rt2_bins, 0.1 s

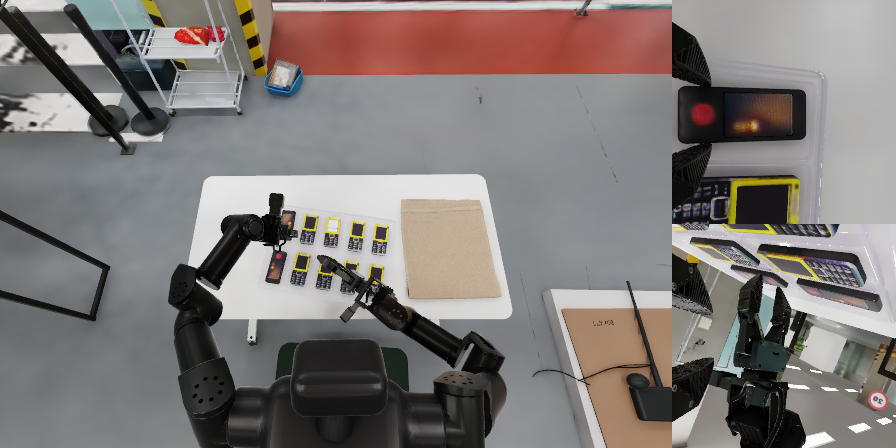R 455 71 124, 59 81 -1, -30 23 93, 41. L 580 224 18, 34 -2 -94, -7 -100 0, 55. Camera 66 -10 1243, 42 3 -91, 3 -100 -2

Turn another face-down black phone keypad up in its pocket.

0 128 128 128 128 128 128 141 128 128 128 128 128 128 126
